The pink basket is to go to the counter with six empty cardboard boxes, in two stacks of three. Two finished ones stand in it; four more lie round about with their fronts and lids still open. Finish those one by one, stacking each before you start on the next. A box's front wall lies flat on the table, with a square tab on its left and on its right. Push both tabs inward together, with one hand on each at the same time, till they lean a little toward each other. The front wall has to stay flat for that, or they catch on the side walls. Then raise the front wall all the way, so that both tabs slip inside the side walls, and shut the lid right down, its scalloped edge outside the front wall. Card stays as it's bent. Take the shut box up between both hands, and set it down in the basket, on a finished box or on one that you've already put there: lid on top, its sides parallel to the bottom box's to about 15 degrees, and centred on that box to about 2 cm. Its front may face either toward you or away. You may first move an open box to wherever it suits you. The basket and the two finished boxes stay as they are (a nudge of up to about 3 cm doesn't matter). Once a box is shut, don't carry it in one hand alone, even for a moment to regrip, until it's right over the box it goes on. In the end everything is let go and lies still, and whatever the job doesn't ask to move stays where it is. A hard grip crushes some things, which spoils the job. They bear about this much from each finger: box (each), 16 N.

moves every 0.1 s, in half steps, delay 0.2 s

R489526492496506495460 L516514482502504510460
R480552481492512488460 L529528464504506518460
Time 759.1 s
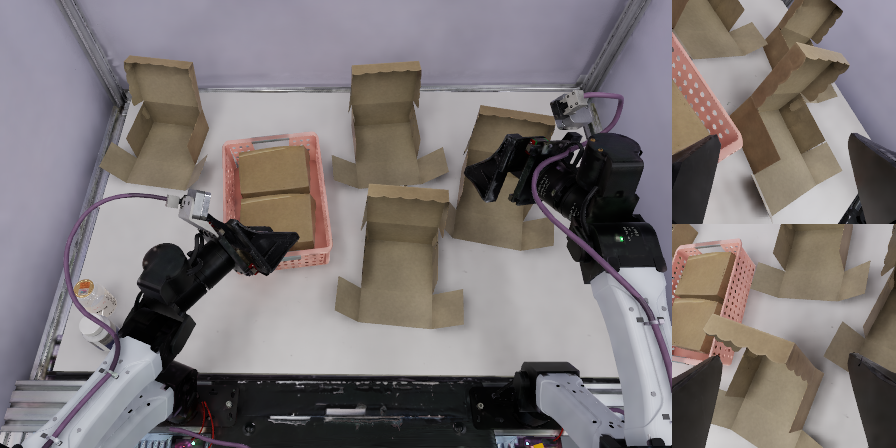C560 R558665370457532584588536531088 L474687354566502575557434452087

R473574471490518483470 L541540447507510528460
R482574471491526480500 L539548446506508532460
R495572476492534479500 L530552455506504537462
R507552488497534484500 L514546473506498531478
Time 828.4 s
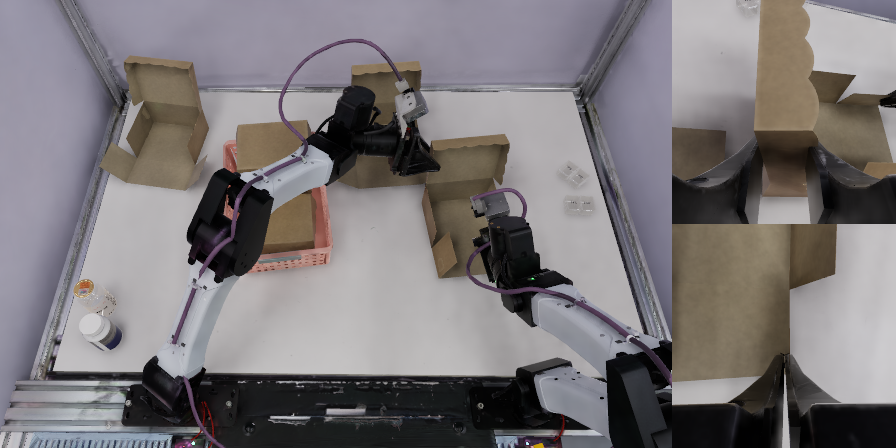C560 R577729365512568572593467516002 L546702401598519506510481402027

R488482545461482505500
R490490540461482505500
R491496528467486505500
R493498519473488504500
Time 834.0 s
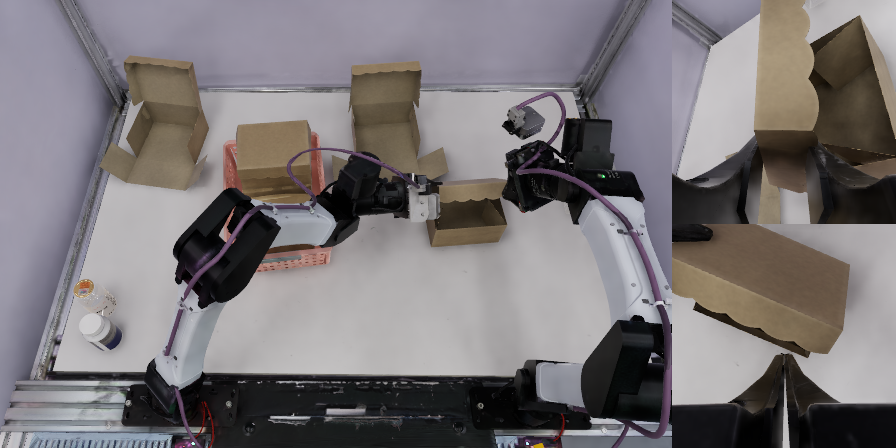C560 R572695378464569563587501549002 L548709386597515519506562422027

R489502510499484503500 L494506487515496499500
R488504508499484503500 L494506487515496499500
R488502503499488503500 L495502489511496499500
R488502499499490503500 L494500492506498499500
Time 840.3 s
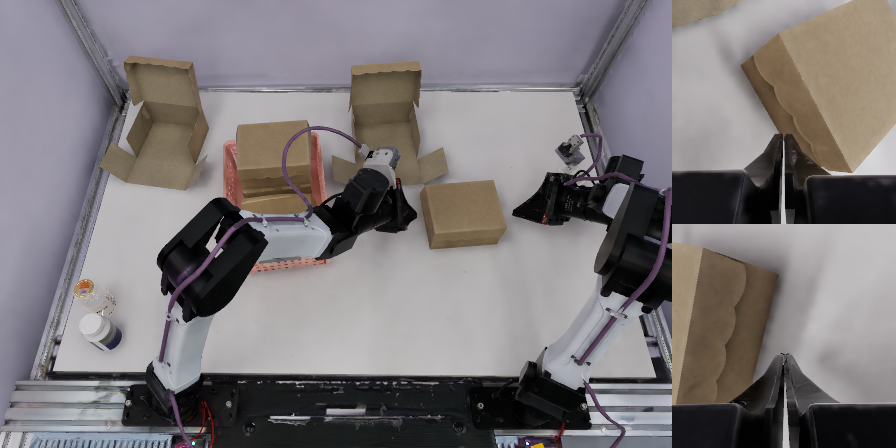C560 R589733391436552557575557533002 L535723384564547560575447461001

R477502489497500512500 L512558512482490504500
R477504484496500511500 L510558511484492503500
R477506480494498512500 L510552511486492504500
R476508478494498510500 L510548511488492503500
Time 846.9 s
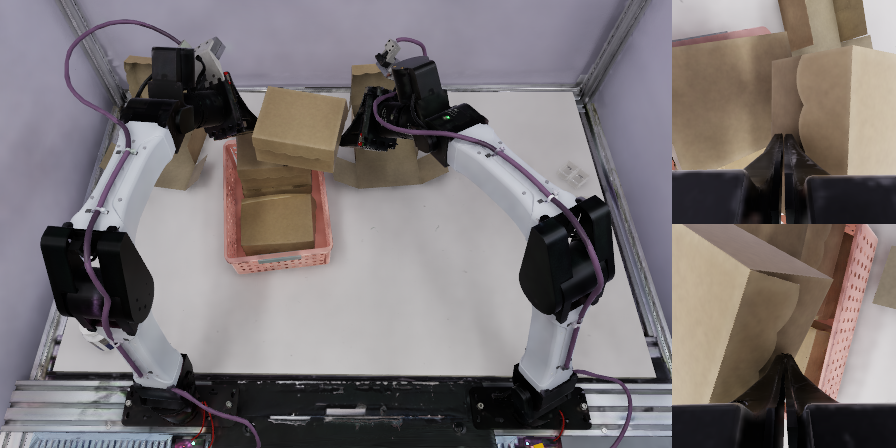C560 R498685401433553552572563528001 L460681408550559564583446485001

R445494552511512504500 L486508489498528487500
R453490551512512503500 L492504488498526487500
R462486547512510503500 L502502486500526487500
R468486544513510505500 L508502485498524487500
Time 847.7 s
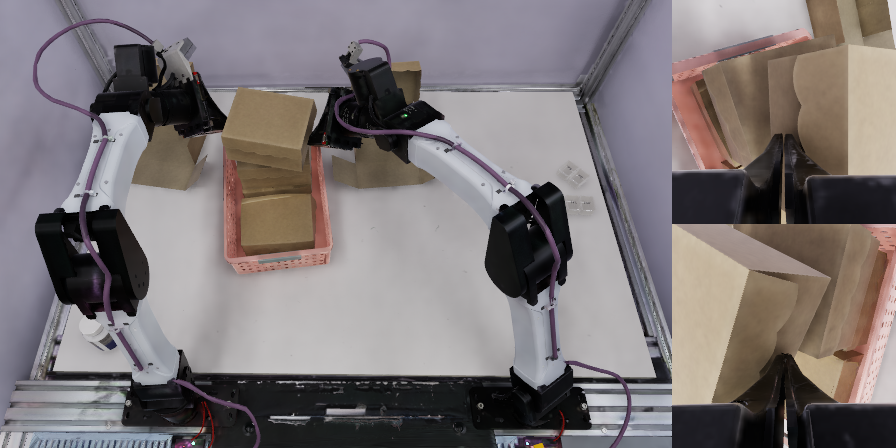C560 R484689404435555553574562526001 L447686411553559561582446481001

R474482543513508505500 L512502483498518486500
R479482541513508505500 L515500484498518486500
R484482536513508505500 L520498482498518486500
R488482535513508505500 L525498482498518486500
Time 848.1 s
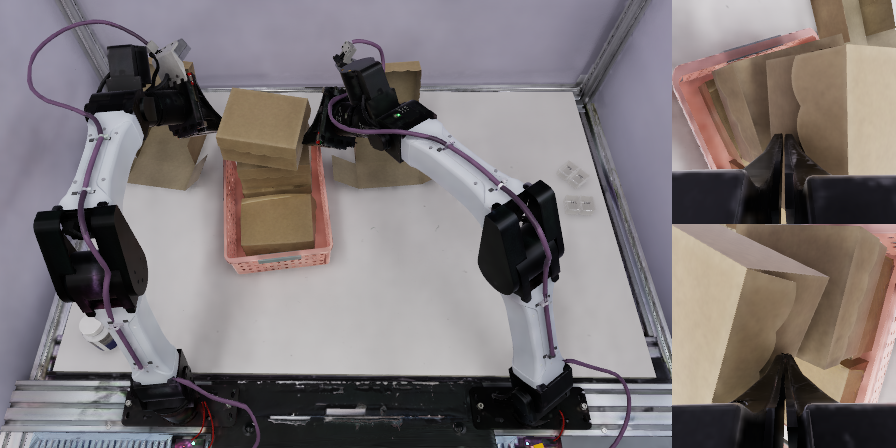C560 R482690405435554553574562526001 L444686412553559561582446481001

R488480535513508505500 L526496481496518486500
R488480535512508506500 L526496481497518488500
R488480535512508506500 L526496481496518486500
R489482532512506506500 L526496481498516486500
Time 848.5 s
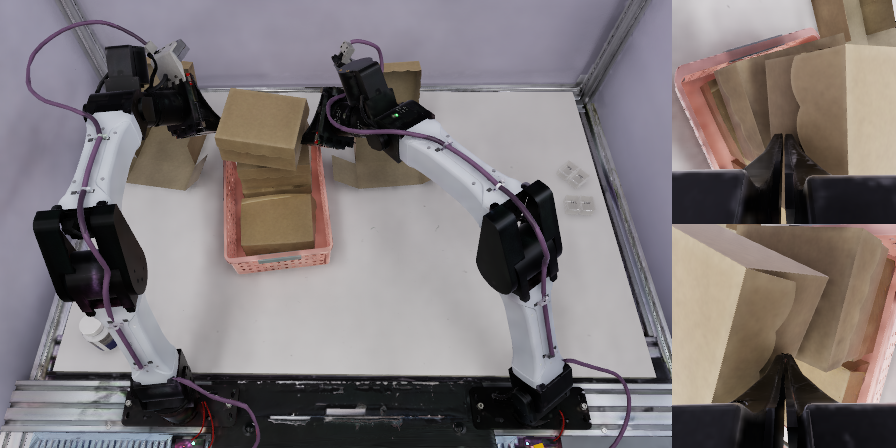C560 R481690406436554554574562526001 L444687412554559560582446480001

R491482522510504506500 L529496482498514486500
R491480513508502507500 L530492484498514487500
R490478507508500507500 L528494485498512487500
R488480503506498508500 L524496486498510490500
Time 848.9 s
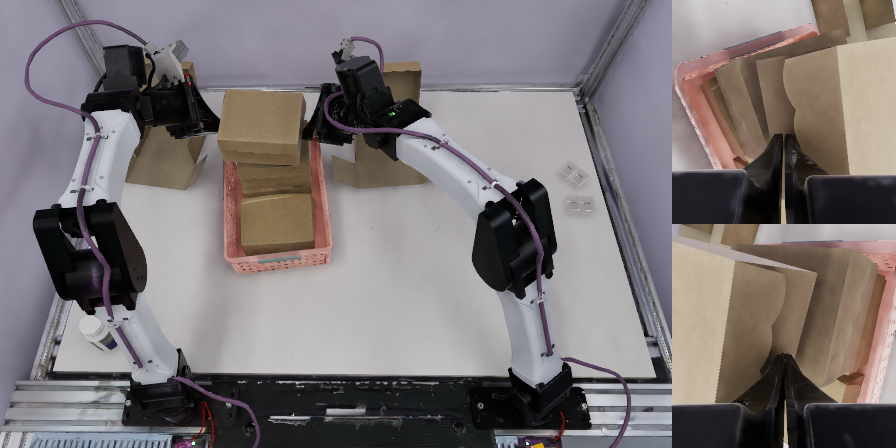C560 R482690409438554558576560525001 L443687411555559559581445478001

R487482500503496507500 L524496489498508490500
R485484496503494507500 L524496489498508490500
R484484494503494507500 L524496489498508490500
R484484494502494508500 L524496489498508490500
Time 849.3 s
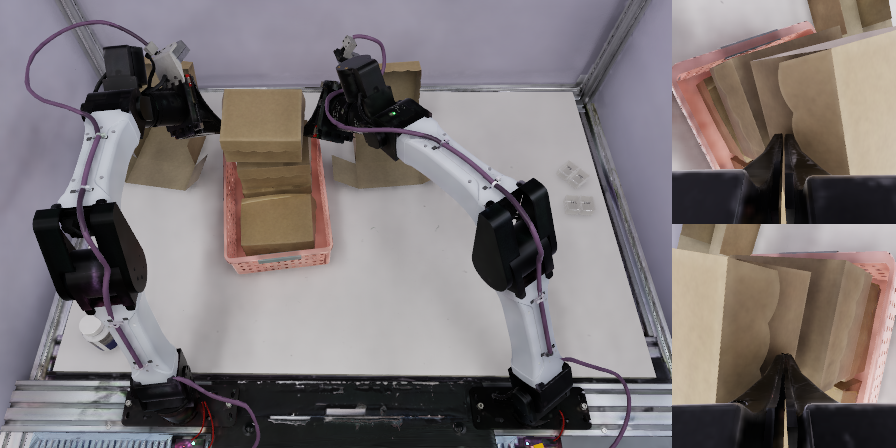C560 R482689411440553560576560524001 L444687411557558558580445477001

R484496494501494506500 L523506492495508489500
R483506497498494505500 L523518493493508490500
R481520498497494504500 L522532496489508490500
R481528498495494503500 L521540497486508489500
R480528496495492503500 L522538496486508489500
R481514493497492504500 L523524493490508489500
R481506493498492505500 L523514493493508490500
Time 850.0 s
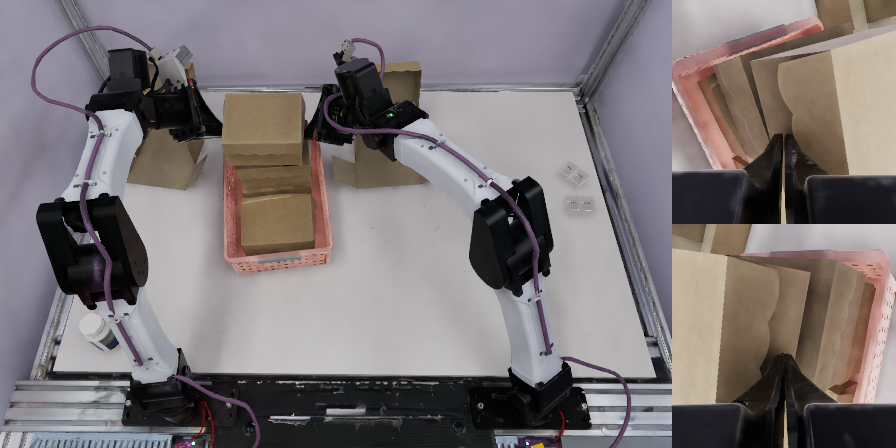C560 R482694411441555559577559523001 L444692412557560556580443480001

R481502492498492505500 L523508493496506491500
R481504493498492505500 L523512493495506489500
R481508493498492505500 L523516493493506490500
R481510492498492505500 L524518495493506490500
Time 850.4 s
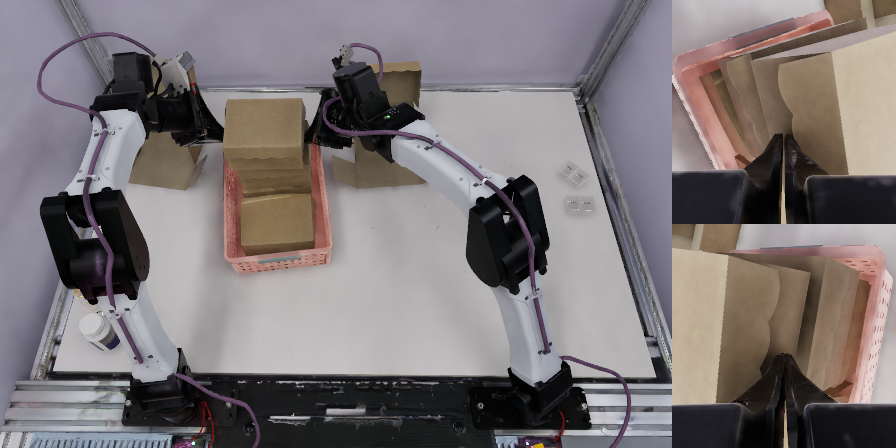C560 R482697412441556558578559522001 L444695412557562554580443481001

R481514492495492504500 L524520495493506490500
R481514489495492504500 L524514495493506490500
R481514487495492504500 L523514493493506490500
R480514485495492504500 L523514493494506492500
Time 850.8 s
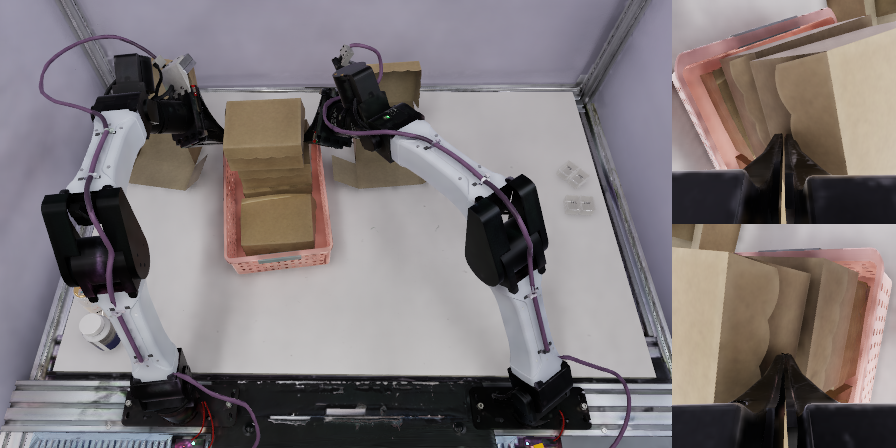C560 R482697413442556559578559522001 L444696412558562553579442482001

R479514483495492504500 L523514493494506492500
R482514484495492504500 L523514493494506492500
R482514484495492504500 L523514493494506492500
R481514483495492504500 L523514493494506492500
R479514483495492504500 L523514493494506492500
R510514484492496502500 L505514497494502492500
R541514485491500500500 L487514502494498492500
R548514484491502500500 L484512503495496494500
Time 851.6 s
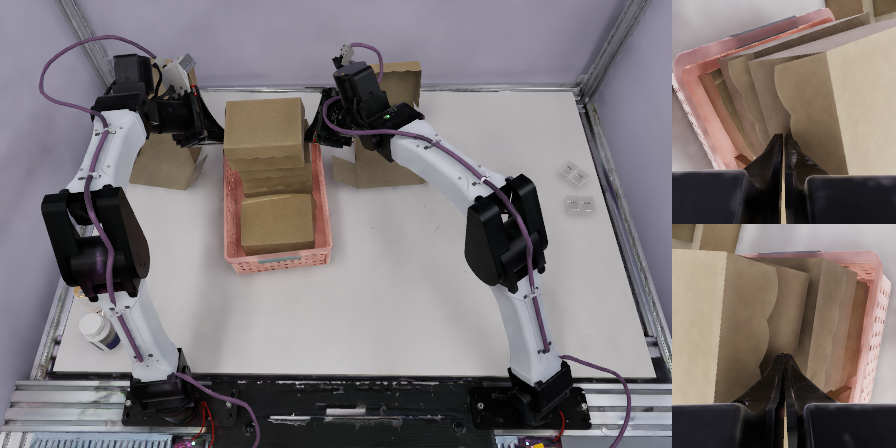C560 R482697413442556559578559522001 L444696412558562553579441482001

R556506491490500498500 L461502501496496495500
R562488504492502497500 L436486501497494499500
R566472504494500496500 L425472500499492503500
R573460501495502494500 L419466501503492505500
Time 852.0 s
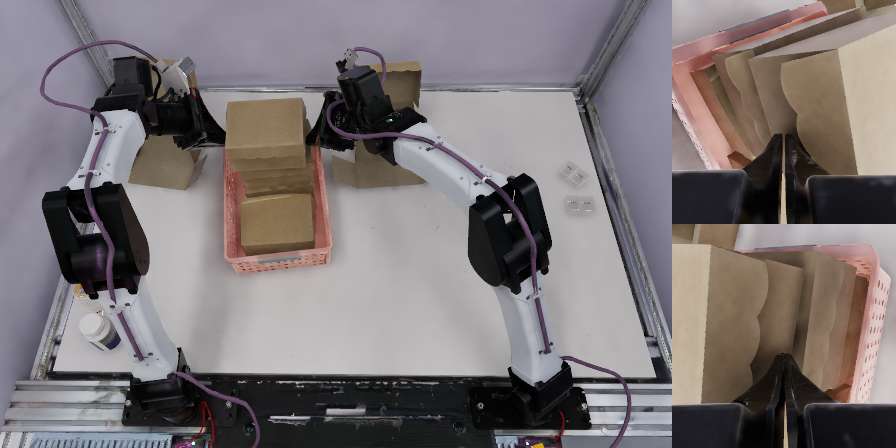C560 R483699412440555558576561521001 L444697411563560549575436482002

R592456485496504491540 L427474499506492513540
R608454467495504489540 L434484500506492517540
R605460459497504488538 L444496502506492517532
R614484451496504486512 L440502509508490521505
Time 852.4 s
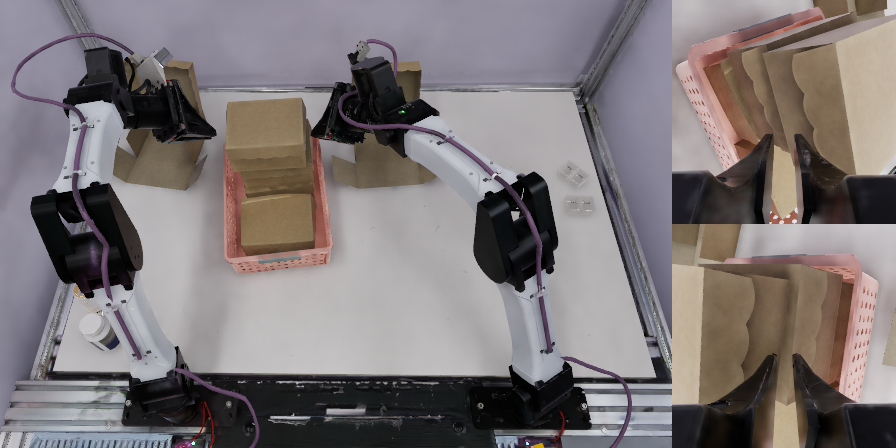C560 R488695414439554558575563520026 L436691411563558551574435482027

R617514447492502484508 L433506516511490524500
R622536440489502481500 L428506521512488525500
R605532455490500485500 L431506522512488525500
R602524454493500486500 L428514525513486527500
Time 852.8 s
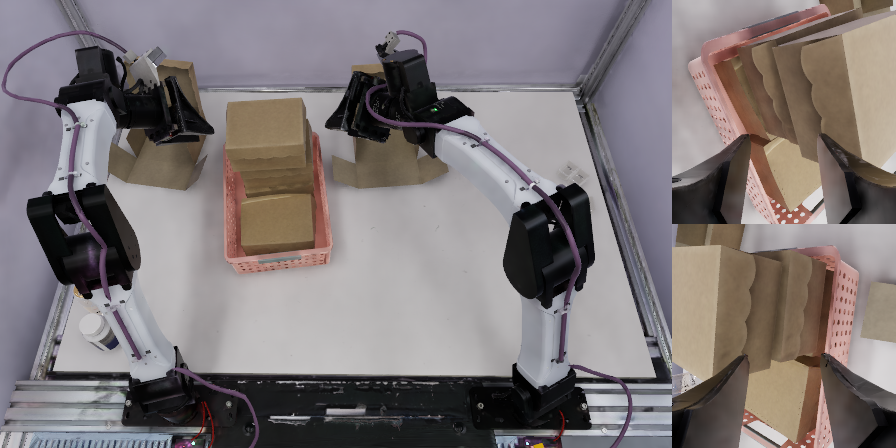C560 R500688409441554560576562519050 L433690411562559552576438480045

R601520448496500486500 L425520529511484528500
R611528436496500486500 L419524534515482531500
R598524445496500486500 L422524532514484529500
R597522448497500488500 L419526534515484531500
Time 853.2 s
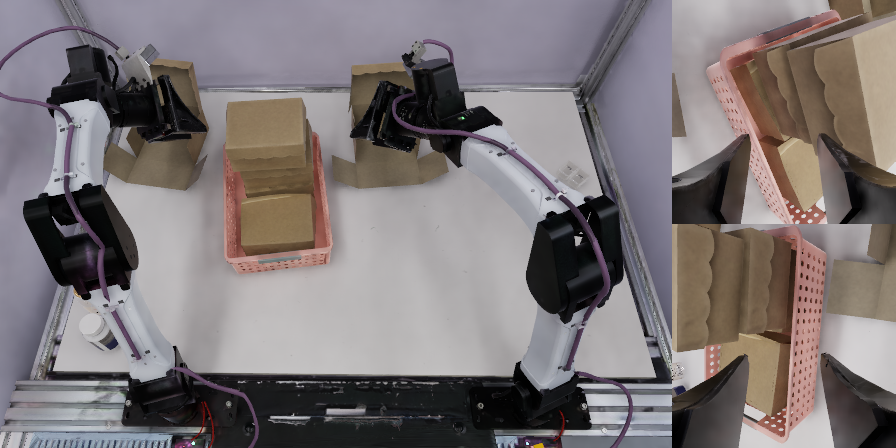C560 R513689404443556560578561517050 L429690412559559555579442479045

R594528447497498488500 L417530535512484530500
R606542434494500487500 L413536537513482532500
R592540443492500488500 L419532534512482530500
R590534442495500489500 L417528535514482529500
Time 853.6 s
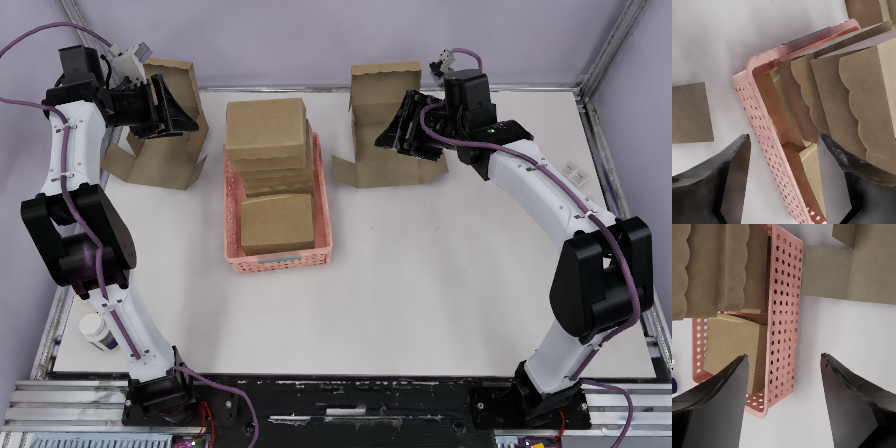C560 R523689399444555562578560517050 L424691414555560558581447477045

R588534438495498489500 L416530533514482529500
R600546426492498488500 L412536535513482532500
R586542435492500488500 L417538530509482529500
R586542433492498488500 L416542529509482529500
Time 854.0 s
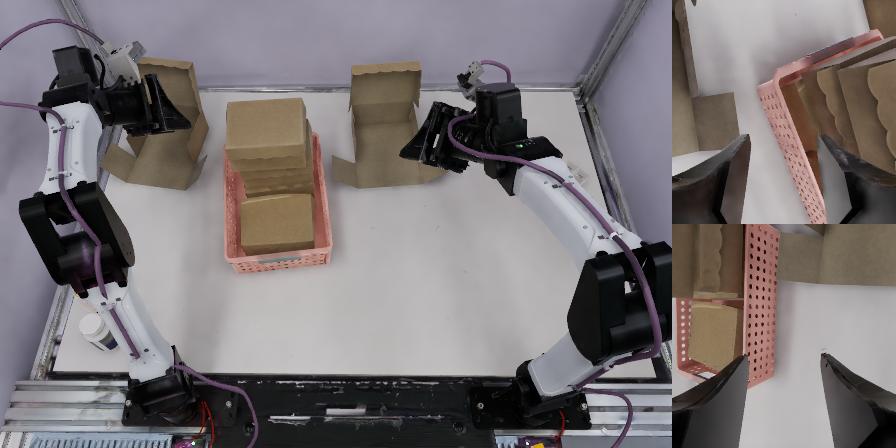C560 R534690394446555564579559516050 L420692418551559563585453476045

R583550428490498487500 L414542529509482529500
R592558419488498488500 L408542530512482530500
R582556426486500489500 L415540527509482529500
R576556422487500491500 L413540526509482529500
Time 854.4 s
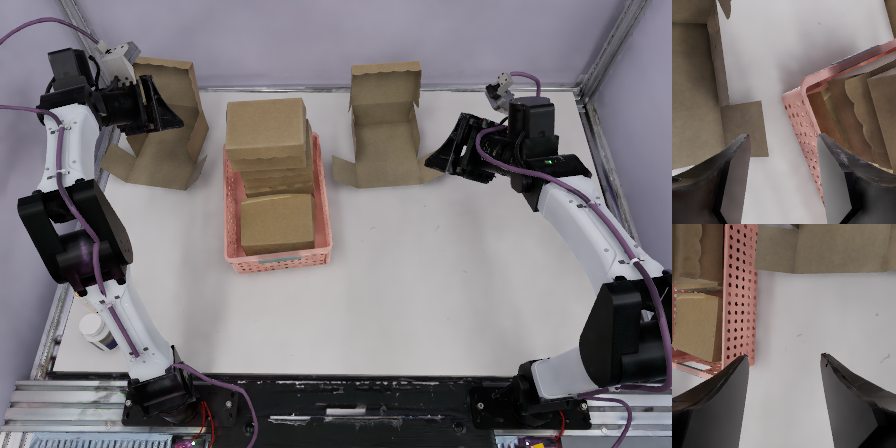C560 R545690389448554567580557516050 L415695421546559566588459475045

R573560417485498492500 L413538526509482529500
R585566409484500490500 L407540528511480528500
R572560417485500492500 L414538523510480526500
R566560416485498492500 L412538524508480527500
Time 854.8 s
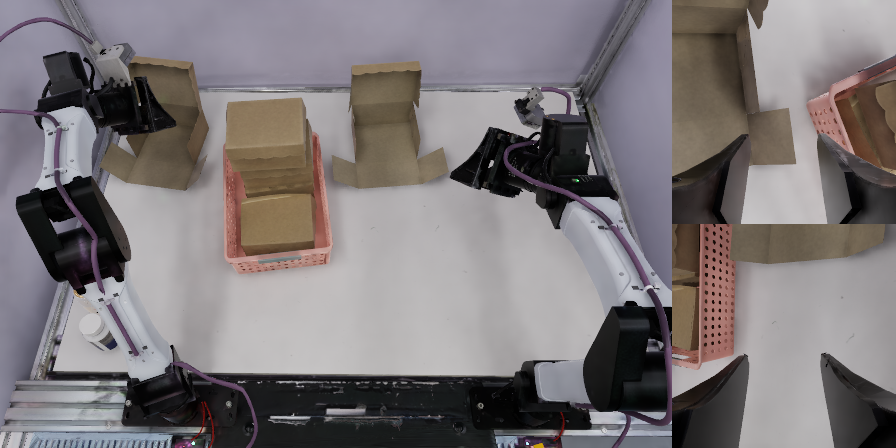C560 R556692384452554569582555515050 L409697424542558569590465474045

R562564411483498492500 L413536526509482529500
R575570405481500493500 L407534528512482530500
R558564413482500495500 L412528524510482526500
R553564411483500497500 L408524526511480528500
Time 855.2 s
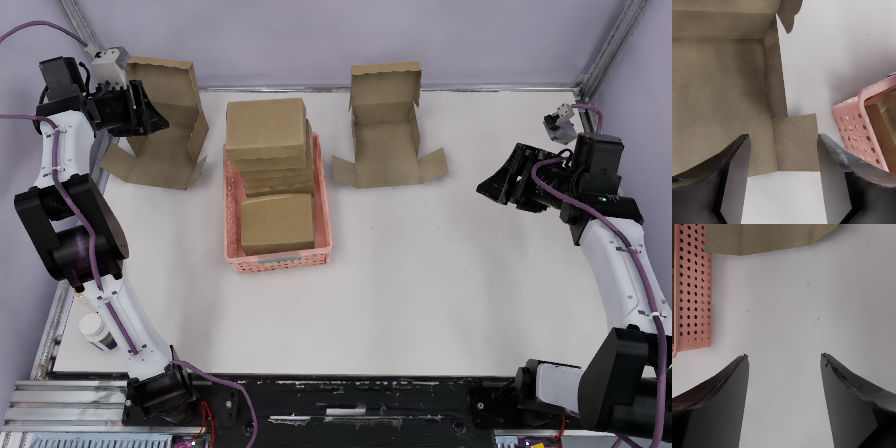C560 R568694378456554572584552513050 L405701426538558572592470475045

R549566406484498499500 L408524526511480528500
R559570399484500499500 L405528529514480529500
R546564410484500499500 L412524524511480528500
R537564410485500501500 L408522526513480527500
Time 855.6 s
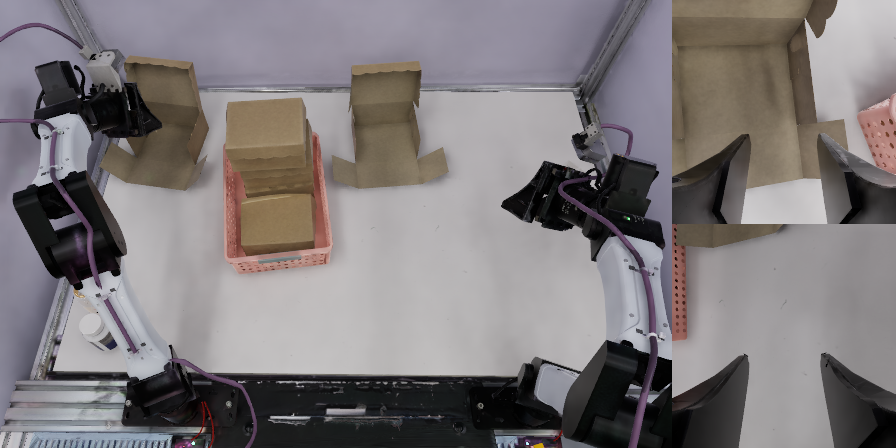C560 R579697371461554575587549509050 L399703429535557575594476475045

R533564407486500502500 L408524526513480527500
R540568402486502504500 L406528527514480529500
R531562410486502504500 L412526524511480528500
R513558416488498508500 L418524523510480526500
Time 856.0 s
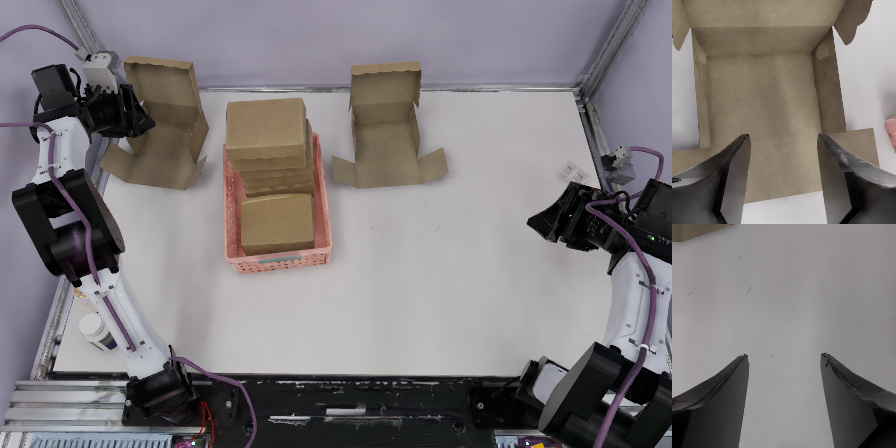C560 R590700363468555578589545505050 L394705432531555578595482475045

R501554422489496510500 L425522520509480524500
R496552427489498510500 L428522521509480524500
R493550433490498511500 L429520518508480523500
R483546440491496513500 L432520515506480522500
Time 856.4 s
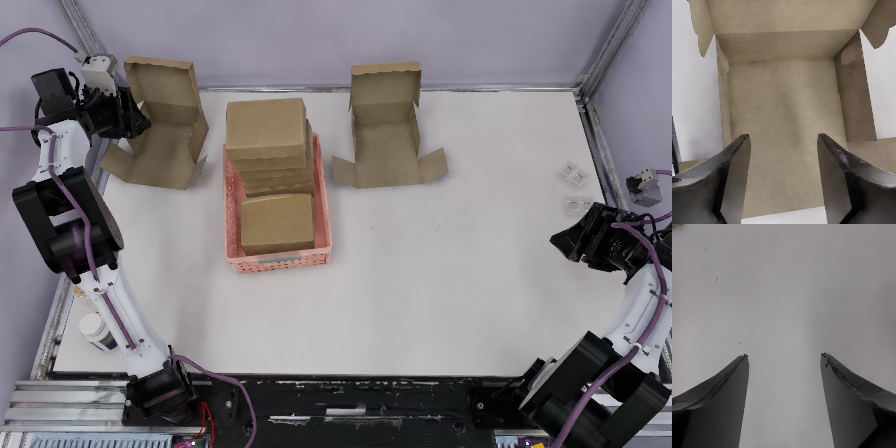C560 R599703357474555579591542501050 L391708434528553580596487475045

R479542446491496513500 L434520511505480520500
R475542448490498516500 L435518508505480520500
R472542451489498519500 L435516508505480520500
R474542450489498519500 L437516508505480520500
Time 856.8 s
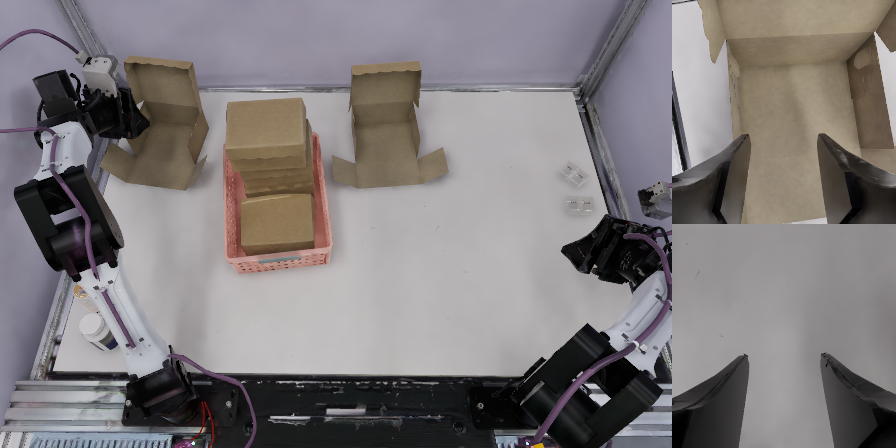C560 R604705353477555580592539499050 L389710436526552581596490475045

R472542451489498519500 L437520508504480518500
R470540455490498520500 L438520505504480518500
R463538460490498520500 L442518503503482516500
R459536464491496522500 L443516501502482514500
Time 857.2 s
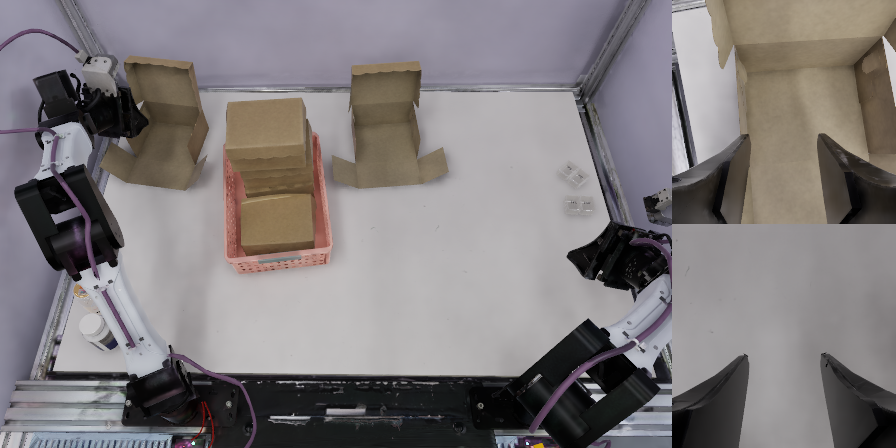C560 R606706351480555581593537498050 L388710438525551582597492476045

R457536465489496523500 L445516500502482514500
R458534467489496523500 L445516500501482515500
R458534467489498523500 L444516498501480515500
R461530470490498520500 L448514498500482513500
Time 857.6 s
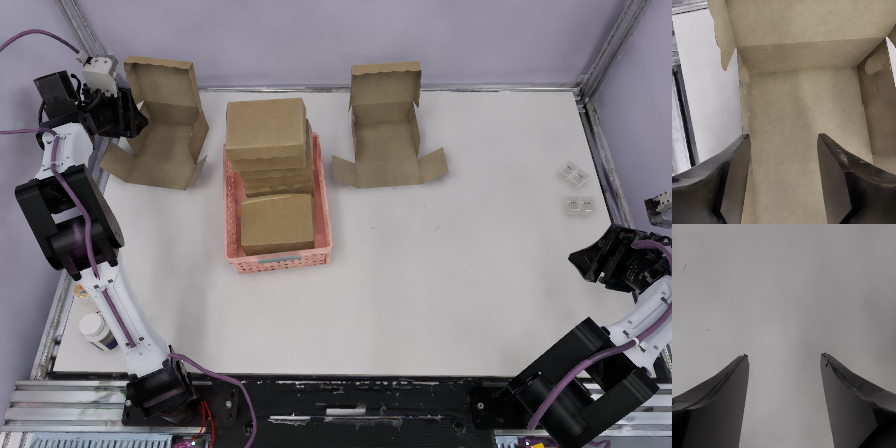C560 R606706350479555581593537499050 L388710438524551583597494476045

R469520477491498518500 L460512499500486509500
R477508484494500512500 L476504500501490506500
R485502492497500508500 L490500502500494504500
R491502495
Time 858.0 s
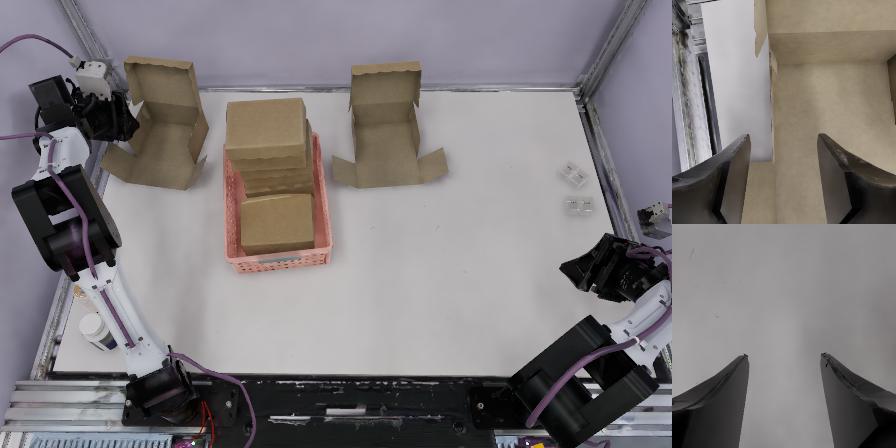C560 R603710347475556579590543498050 L382712438517552584598498482045

R496500497 L503496501
L504494500
L504494500
L504494500
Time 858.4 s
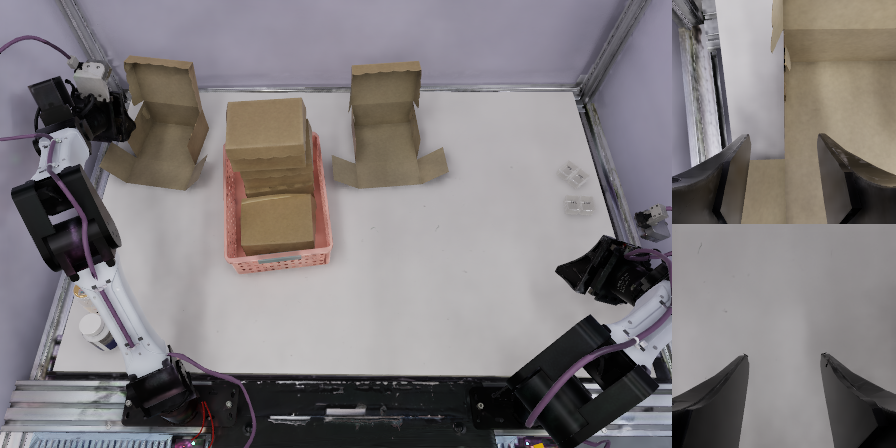C560 R601711346473556578589546498050 L380713438513552584599500485045

L504496500
L504494500
L504496500
L504494500
L504494500
L504496500
L502496499
L502496499
L502496499
L503496501
L503494501
L503504505
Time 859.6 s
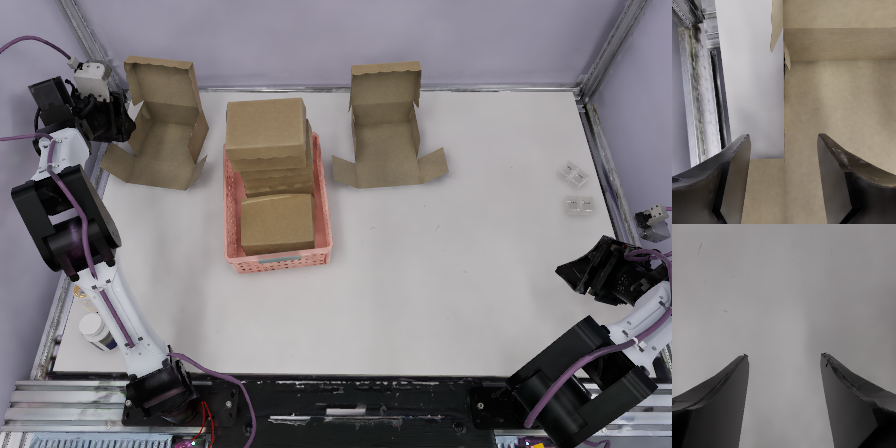C560 R601710346473556578589546498050 L380713437513552584599500485045

L502512510
L502526519
L503538525
L504550536
L504548542
L503534543505498502500
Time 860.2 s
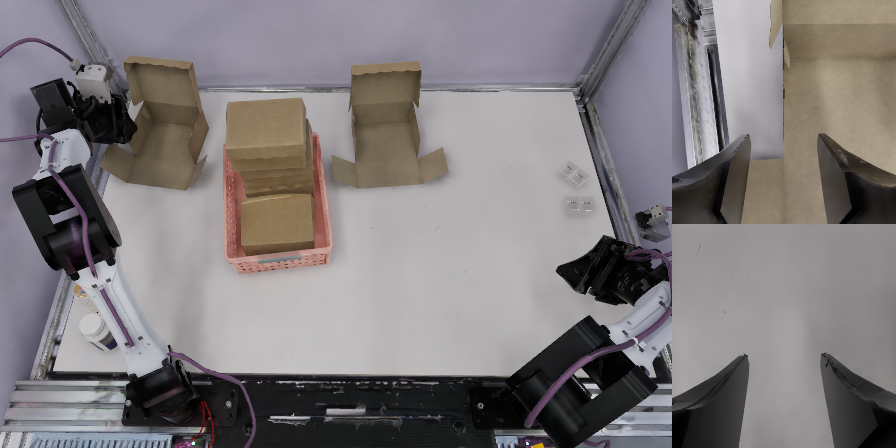C560 R601710346473556578589545498050 L380716438514553583599499484045

L499514536508498503500
L496504533508496503500
L493504532508496503500
L493508532508496503500
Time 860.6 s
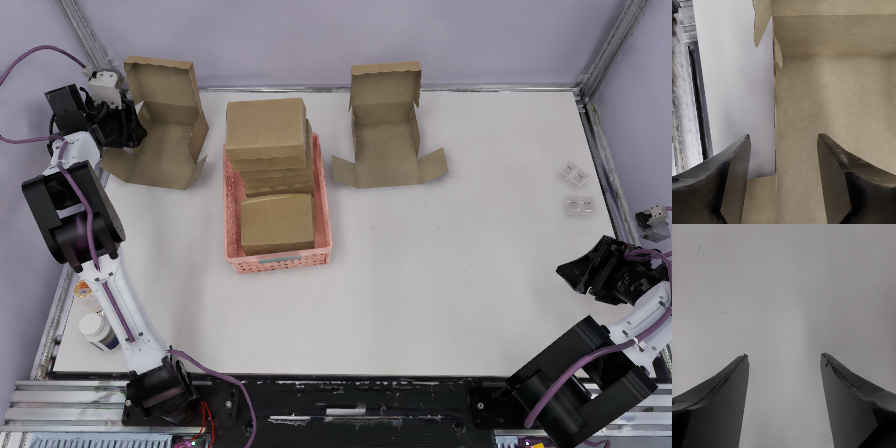C560 R601710346473556578589545498050 L382723441516554582598498483045

L497516530505496502500
L498520528504496503500
L497516530504494503500
L495512527504494503500
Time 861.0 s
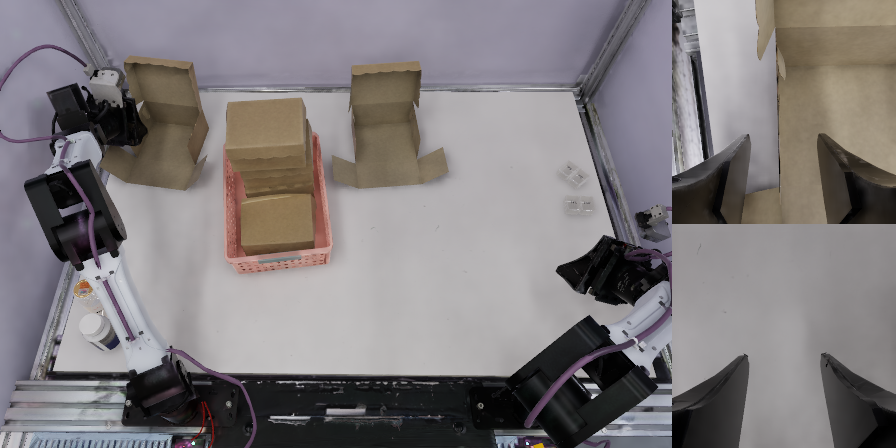C560 R601710346473556578589545498050 L382724443516553583598498482045

L493506523505494502460
L491504518505494502460
L492502515505494502472
L492504515504496503500
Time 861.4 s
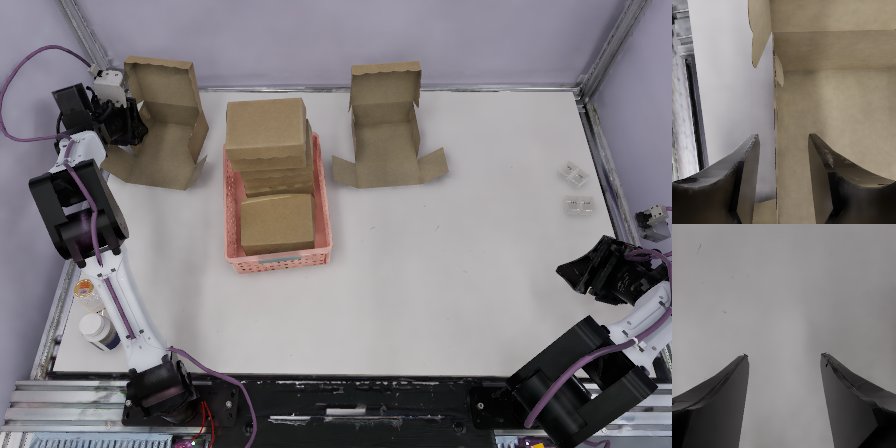C560 R601710346473556578589545498050 L383726445516553583598498483018

L493504514504496503500
L493504514
L494504512
L495504509
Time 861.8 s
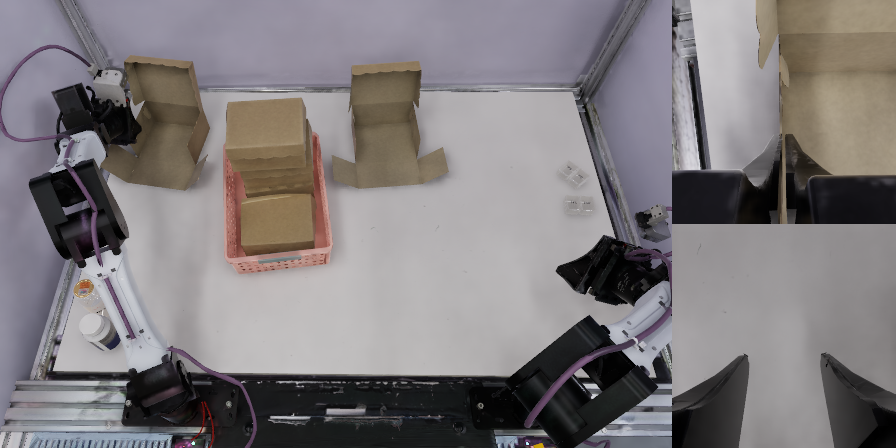C560 R601710346473556578589545498050 L382726446515553584599499483002

L496504506
L499504503
hold
L502504499
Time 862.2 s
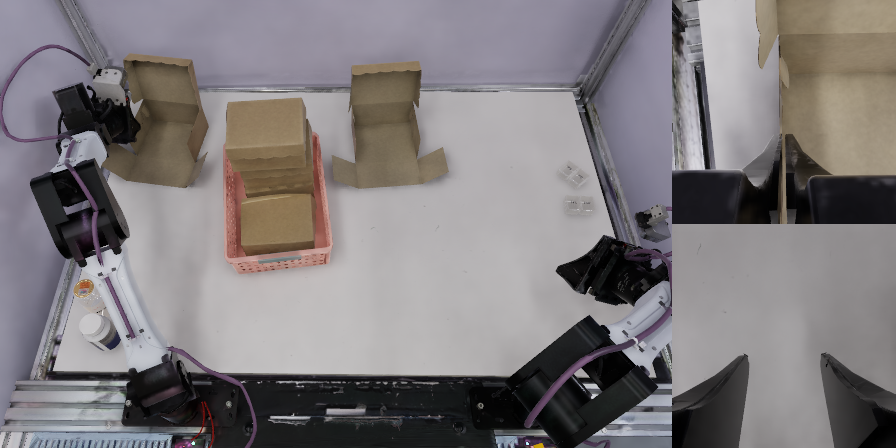C560 R601710346473556578589545498051 L381726447513551585599500484002

hold
hold
L501504497
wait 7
L502482495
L501460493
L503418479499498498500
L507374463
L511334444502496499500
L507340455507496501500
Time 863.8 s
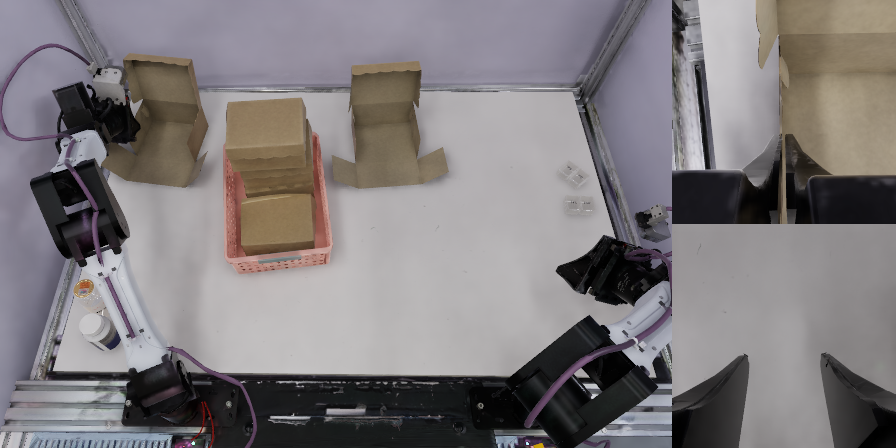C560 R601710346473556578589545498051 L382725446513553584599499485002

L508322447510496502500
L513336434507494501500
L519350414501494497500
L526346401501492497500
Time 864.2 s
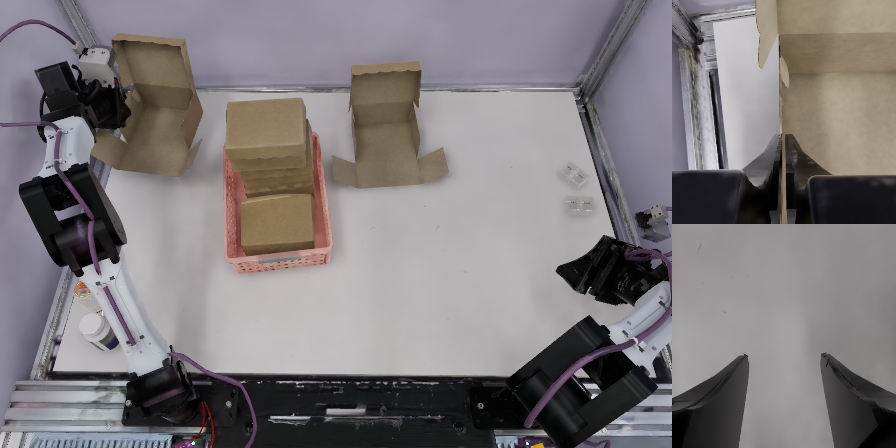C560 R601710346473556578589545498051 L383706441512552585599500485002

L521382417503494496500
L525390413501494497500
L531402406498492496500
L544402391495492494500
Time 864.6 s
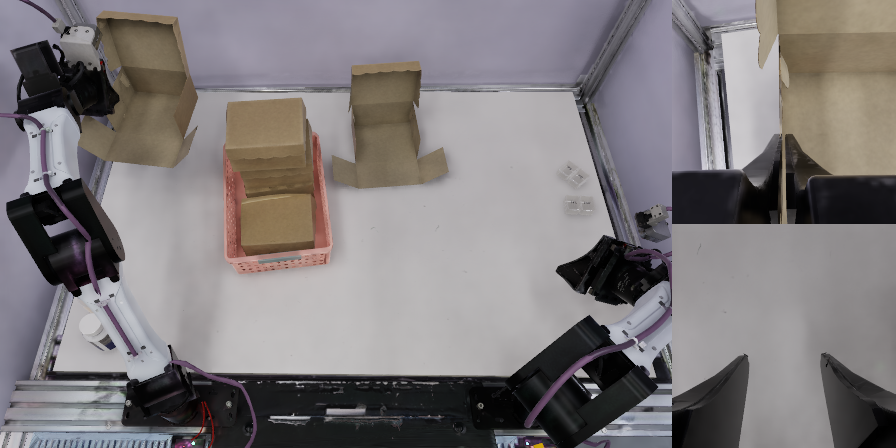C560 R601710346473556578589545498051 L387686432511549586599502487002

L555390379497492495500
L567380375501494497500
L572400386
L571428398498496496500
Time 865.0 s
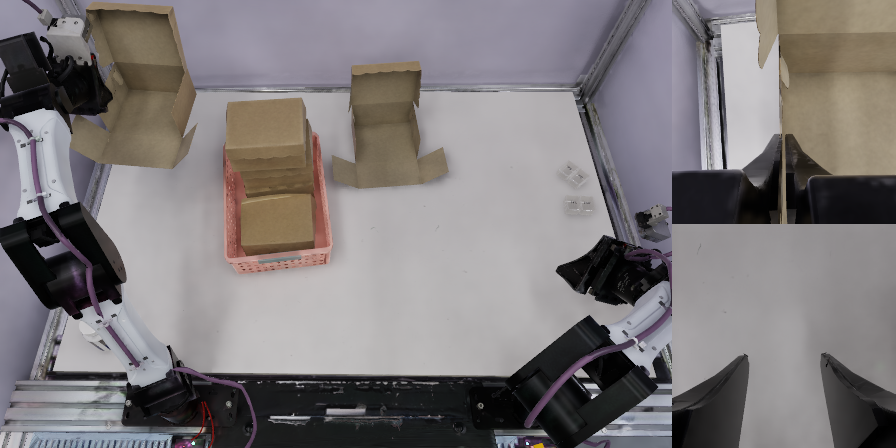C560 R601710346473556578589545498051 L392673420508550586599501490002

L563454408496494495500
L542482429493494494500
L543484431493492494500
L551478430496492495500
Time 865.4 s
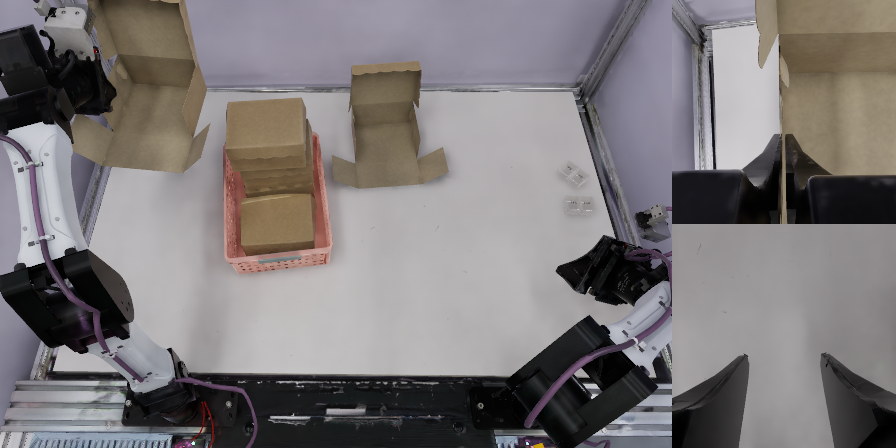C560 R601710346473556578589545498051 L402659408508548587599502490002

L564472421498494496500
L552470431
L550472432502494499500
L551482434499492498500
